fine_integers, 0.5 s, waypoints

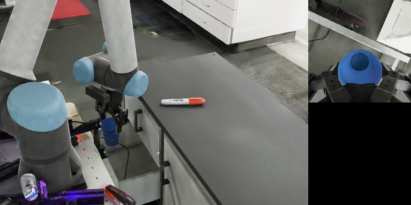R 249 309 210, -14 -6 -99, -39 92 0, 71. Camera -57 -726 1023, 35 76 -56, 91 -42 0
24940,30907,21000,5883,-29305,402,7092

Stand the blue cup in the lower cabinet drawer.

25261,30669,14489,5883,-29308,389,4963
